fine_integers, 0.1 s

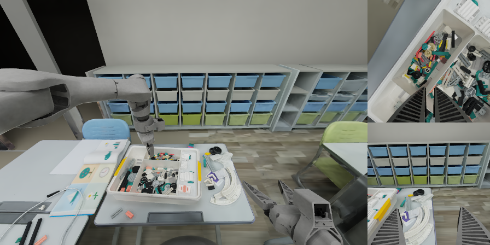R 334 -254 213, 92 1 -38, 2 -100 0, 119. L 566 212 121, 5 1 -100, -83 -56 -5, 15. Base. Camera 45 26 666, 84 1 -55, 1 -100 0
33434,-25387,21308,-26045,-201,-17403,11920,56616,21220,12071,-27420,14628,-667,1493,0,0,0

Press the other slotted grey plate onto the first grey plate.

33449,-25384,21292,-26057,-200,-17384,11919,55437,18838,11681,-28218,13276,-451,1426,-5,2,-5
